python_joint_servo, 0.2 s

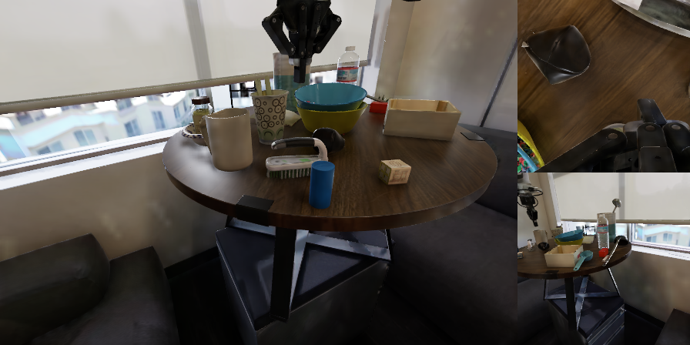R joints 3 -8 20 -115 0 111 35, 497 202 157, 7 -1 -100, 21 98 0, 0. Camera 208 488 191, 73 -49 -47, -58 -81 -6
arm.servo_j([0.048, -0.137, 0.340, -2.010, -0.005, 1.941, 0.615])
arm.gripper.move(0.000)

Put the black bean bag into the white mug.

arm.servo_j([0.048, -0.138, 0.340, -2.011, -0.005, 1.941, 0.615])
arm.gripper.move(0.040)
